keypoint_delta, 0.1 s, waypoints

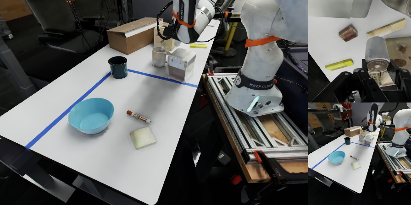R 149 366 961, 9 76 64, -92 -19 36, 38. Camera 535, 0 68 74, 100 -1 0

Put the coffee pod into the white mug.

R407471503463517476533534449
